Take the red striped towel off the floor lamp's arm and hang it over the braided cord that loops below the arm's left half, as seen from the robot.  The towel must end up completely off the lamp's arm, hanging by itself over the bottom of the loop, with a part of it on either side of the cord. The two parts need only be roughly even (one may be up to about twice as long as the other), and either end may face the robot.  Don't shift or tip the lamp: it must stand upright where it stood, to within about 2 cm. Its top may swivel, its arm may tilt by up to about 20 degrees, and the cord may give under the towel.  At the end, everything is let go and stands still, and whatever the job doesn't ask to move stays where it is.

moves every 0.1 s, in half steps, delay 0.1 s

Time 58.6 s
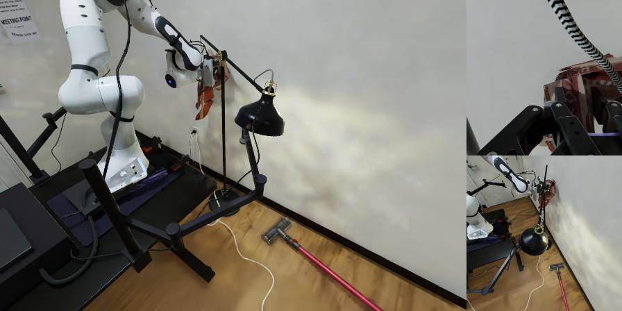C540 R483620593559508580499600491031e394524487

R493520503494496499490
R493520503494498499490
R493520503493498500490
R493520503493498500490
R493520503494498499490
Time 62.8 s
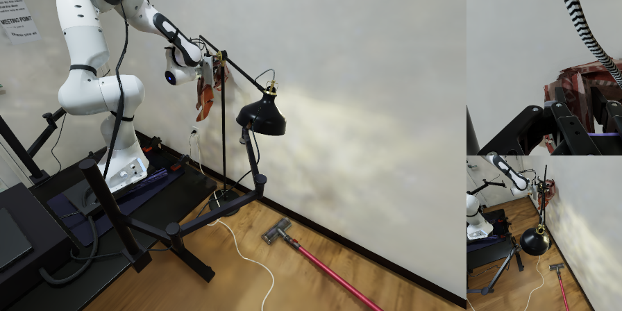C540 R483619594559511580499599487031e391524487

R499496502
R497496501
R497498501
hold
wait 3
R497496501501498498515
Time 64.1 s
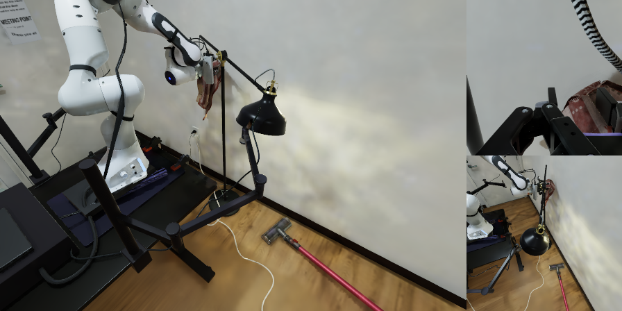C540 R483617593559510580500599488047e390524487

R495498504
R498502503
R501502503
R501504503
R500504504
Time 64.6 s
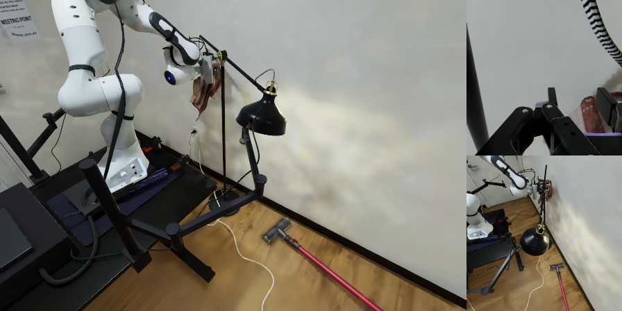C540 R482616593558509581500599489047e387525487

R500504504
R499502506
R500500507e505498499
R500498507e507498500
R501498505
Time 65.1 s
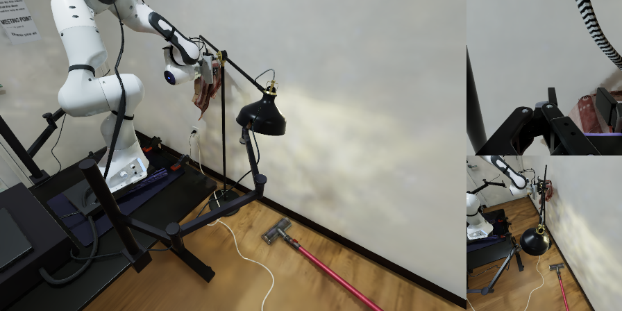C540 R482617592558510581499599488047e386525487

R502500504
R501500503
hold
hold
hold
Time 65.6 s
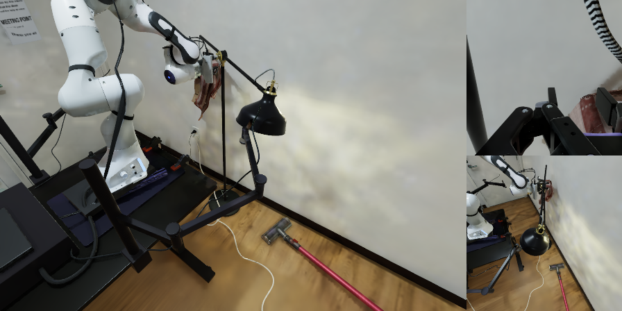C540 R482616593558510581499599488047e386525487

hold
Re508496498
Re508496498
Re508496498
Re509496496
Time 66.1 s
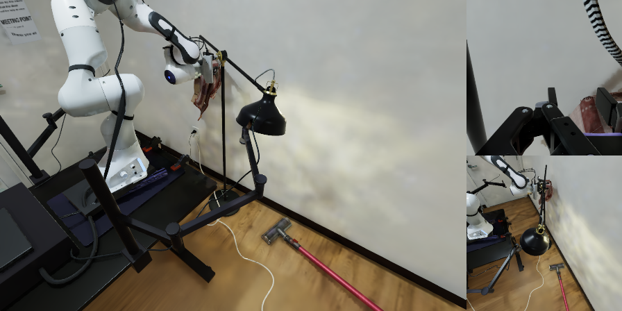C540 R482617593558510580500599488047e386525488

Re509496496
Re509496496
Re509496496
Re509496496
Re509496496
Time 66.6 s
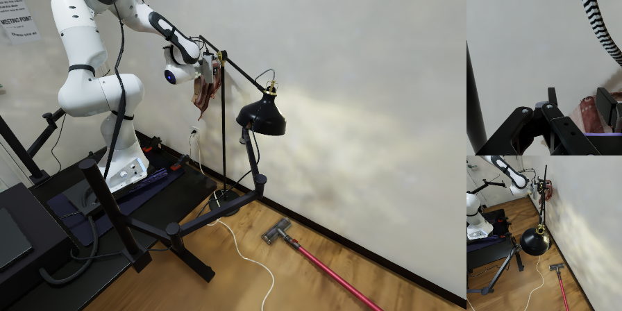C540 R483617593559510580499599488047e386525488

Re509496496
Re509496496
Re509496496
Re509496496
Re509496496
Re509496496
Re509496496
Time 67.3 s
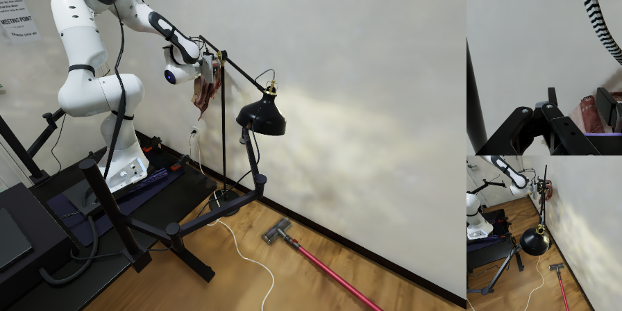C540 R482616593558510580499599488047e386525488

Re509496496
Re509496496
Re509496496
Re509496496
Re509496496
Re509496496
Re509496496
Re509496496
Re509496496
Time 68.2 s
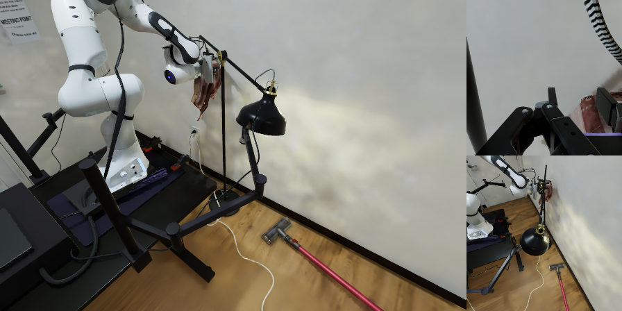C540 R482616593558510581499599488047e386526488

Re509496496
Re509496496
Re509496496
Re509496496
Re509496496
Re509496496
Re509496496
Re509496496
Re509496496
Re509496496
Re509496496
R498496499
R498492496500502500500
R497486493
R495482492500504500500
R494480487500506500500
R492478481500508500500
R490474473502510501500
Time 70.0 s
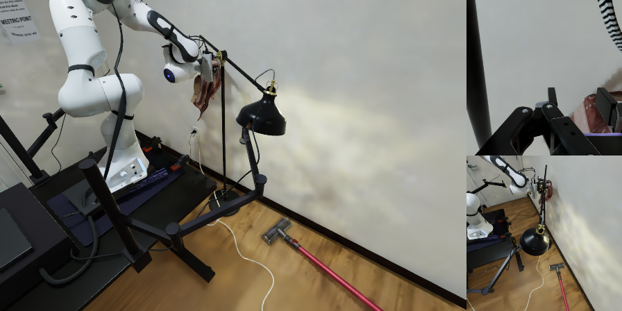C540 R482615593558510581500599487046e384525487

R490472466503514502500
R486474457505518503500
R488476451506522506500
R491478448509526508500
R504480451512526512500
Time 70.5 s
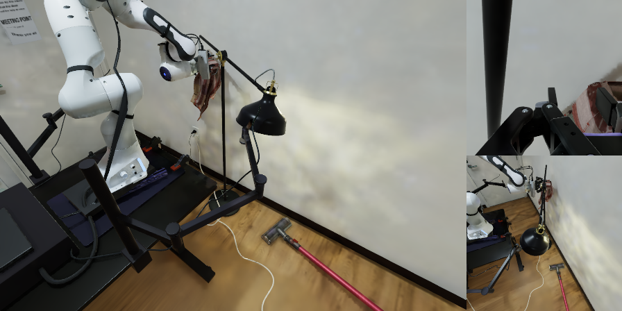C540 R476613592557511581505598483046e383522483

R514480450513530513500
R522480448515534514500
R523480446517536515500
R521480445519538516500
R522480443520540517500
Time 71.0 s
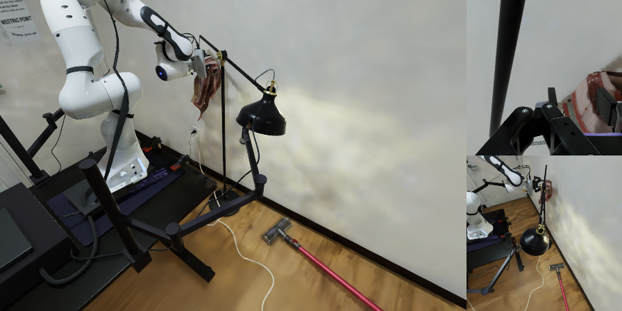C540 R472612590556512582508598480046e383520479

R527480444520540517500
R534482448520540517500
R539482451519538516500
R541482455519538516500
R540484456519538516500
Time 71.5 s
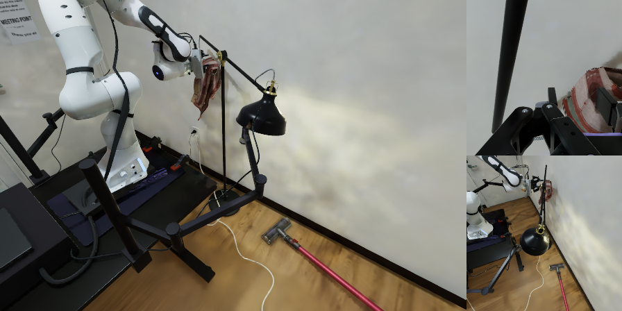C540 R470612588557512581507598480046e383518476

R539484458520536517500
R536486459519534516500
R537490462519532516500
R535492465517530515500
R534496471515526514500
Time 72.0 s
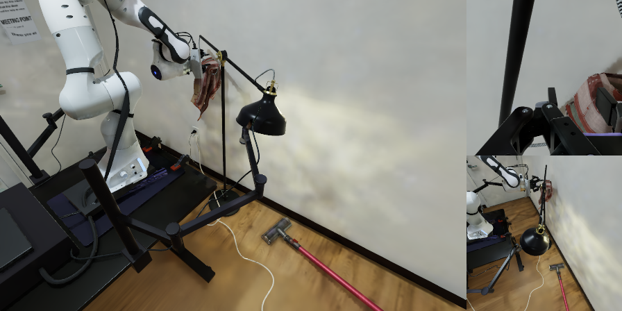C540 R471610586561511578505598482046e386516474

R528498477512524512500
R525500482511520509500
R520500486509516508500
R515500490506512506500
R510502495504508505500
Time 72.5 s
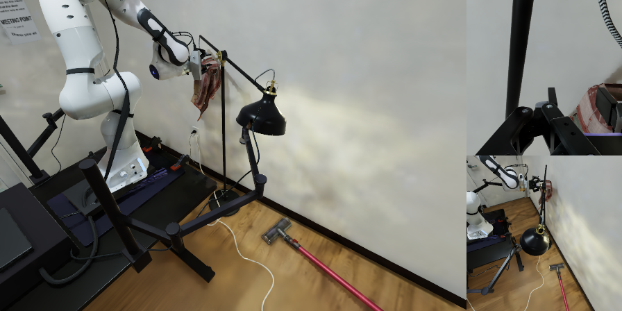C540 R474609583567510574500599486046e387516473

R505502499
hold
hold
R500502504
R500502504
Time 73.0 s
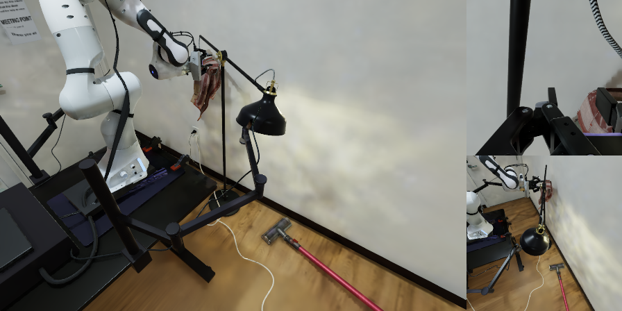C540 R475609582569510572498599488046e387516473

R500502504
R500502504
R500500504
R500500504
hold
hold
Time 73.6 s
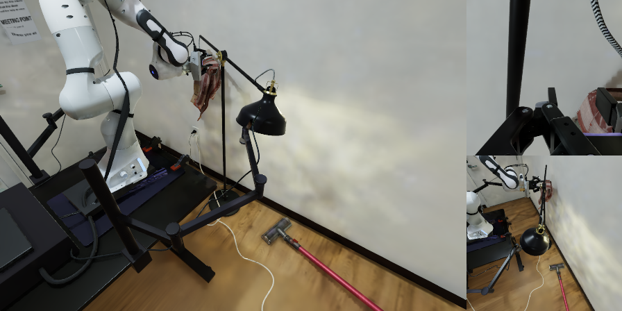C540 R475609583569510572498599488046e386516473

hold
hold
hold
R481502484500500500540
R463502468500500500540
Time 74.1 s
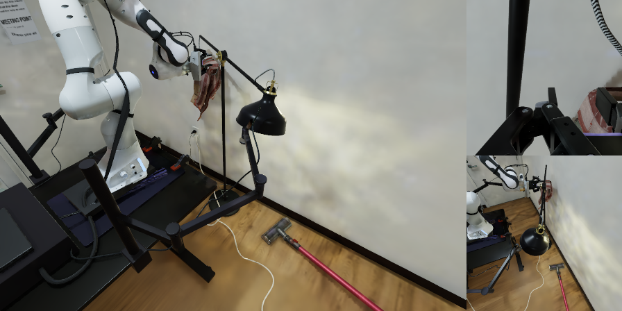C540 R475609583569510572498599488046e386516474

R443500452498502508539
R430496435497504512530
R421492425495508525521
R418496416493510535513
R431502424495508539500e761492309
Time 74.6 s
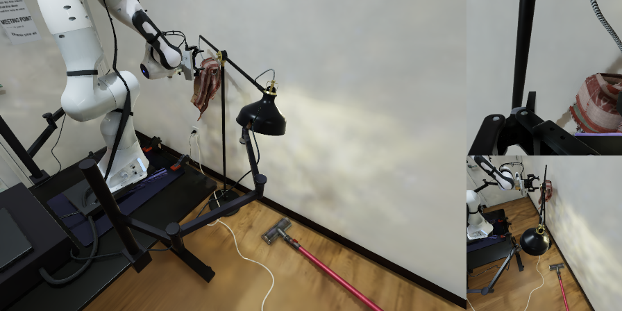C540 R466609578570512571498599486086e393512462

R422488432501508549500e742514307
R426466441505508550500
R433460444503508542500
R457468451501506529500
R464480451498504520500
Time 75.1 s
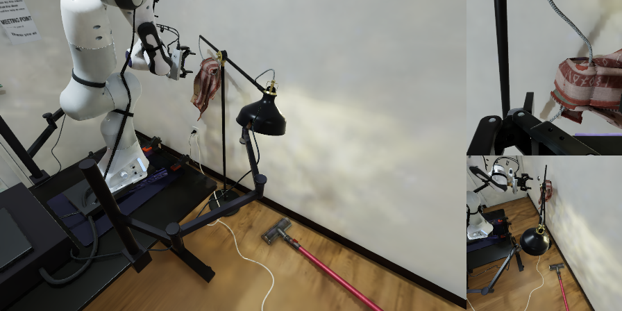C540 R453609570568530567473595484088e421510440

R469490454496504514500
R470494456496504511500
R474496461495504509500
R479496464496504507500
R484498465494504506500
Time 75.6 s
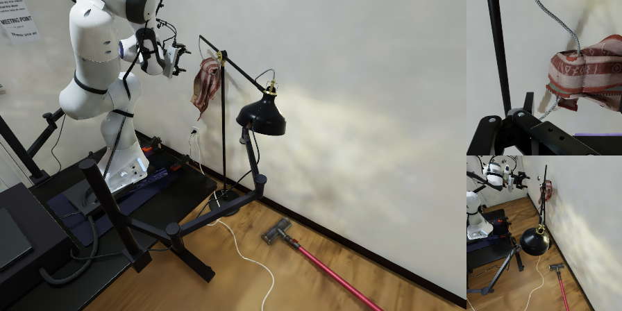C540 R448607565565538565462591484088e430514430

R486498466494504506500
R487498467494502506500
R489500468495502504500e514514464
R494500471e511510469
R497504475
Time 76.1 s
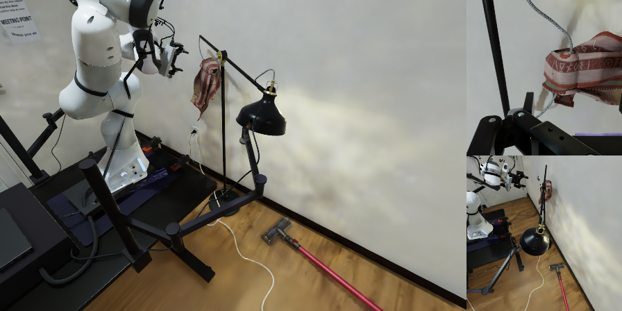C540 R445606563564542564457589485088e432515426

R498506480
R500506481
R499506483
R499506483
R500504484
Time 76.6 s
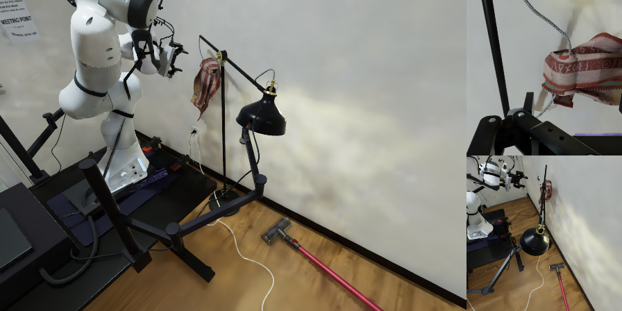C540 R444606562564542564457589484088e431515424

R502502489
R502498492
R502498497
hold
hold
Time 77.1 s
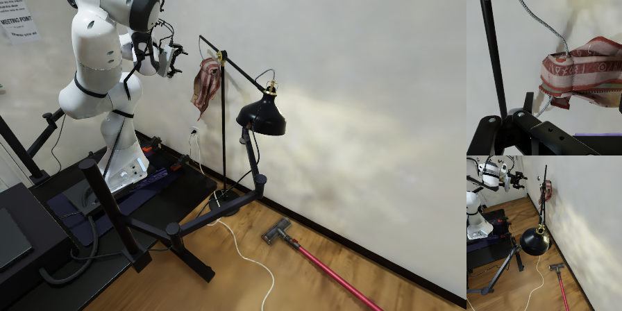C540 R444606560564543563458589483088e433516423

hold
hold
hold
hold
hold
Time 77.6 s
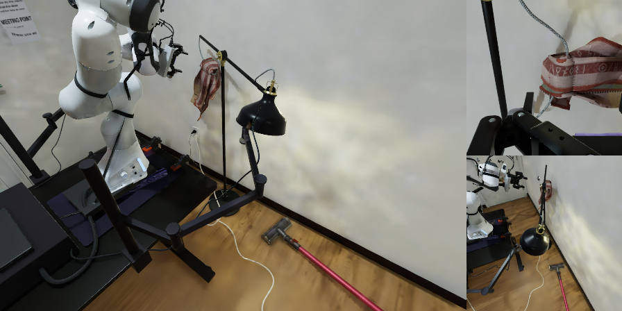C540 R444606560564543563458589483088e433516422

hold
hold
hold
hold
hold
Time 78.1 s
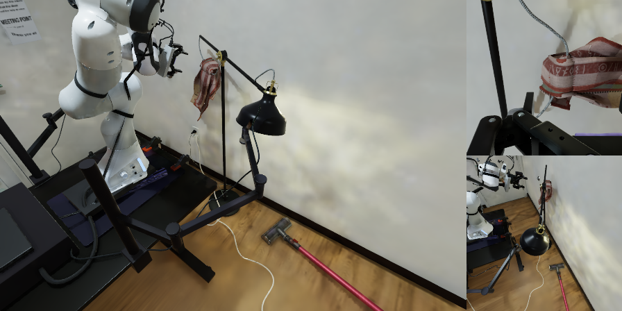C540 R444606560564543563458589483088e433516422

hold
hold
hold
hold
hold
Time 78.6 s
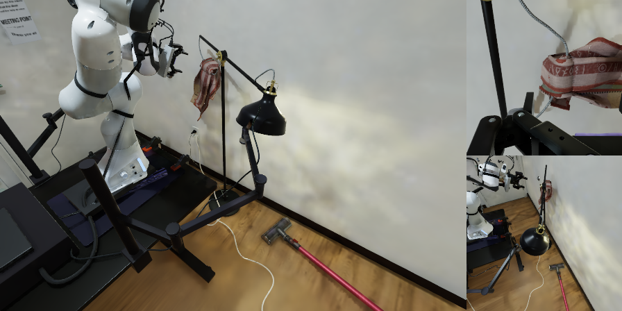C540 R444606560564543563458589483088e433516423

done
